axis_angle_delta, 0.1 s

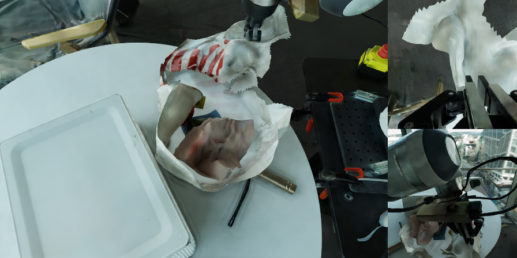R 424 -179 171, 0 -36 -93, -1 93 -36, 13. Camera 518 345 621, 4 -46 -89, -100 -9 0

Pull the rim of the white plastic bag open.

position: -0.2 5.6 1.2; rotation: 0.77 0.13 0.63 9.5; gripper: 5.4
